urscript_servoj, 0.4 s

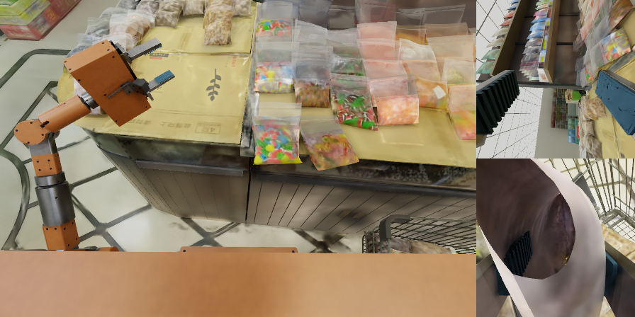R joints 24 37 -93 -119 53 69 -136, 83 -784 13, -17 -72 -67, -61 61 -50, 46. L joints -102 -91 87 -122 113 -62 -47, 512 175 263, 62 -78 10, 7 -8 -99, 73. Torso joints 100. Base. Camera 63 0 575, 53 0 -85, 1 -100 0
servoj([0.4180, 0.6424, -1.6310, -2.0763, 0.9197, 1.1989, -2.3658]) # right
rq_move(120) # right
servoj([-1.7789, -1.5939, 1.5158, -2.1247, 1.9726, -1.0772, -0.8130]) # left
rq_move(45) # left
set_torso([0.100])
set_base([0.000, 0.000, 0.0000])

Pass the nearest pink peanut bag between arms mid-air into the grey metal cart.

servoj([0.0427, 0.5879, -1.3730, -1.7192, 0.9746, 0.8478, -2.1728]) # right
rq_move(244) # right
rq_move(47) # left
